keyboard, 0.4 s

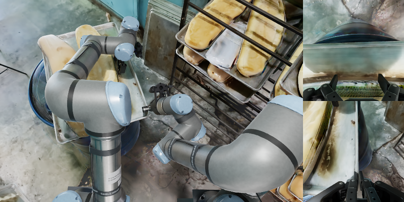R -6 966 403, -41 86 30, 89 31 32, 8. L -181 981 648, -32 94 -10, 31 0 -95, 88. Camera 1005, 1 91 42, 100 -1 0

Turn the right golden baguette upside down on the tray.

R> x8 L> d2 r7 k2 q1 j4
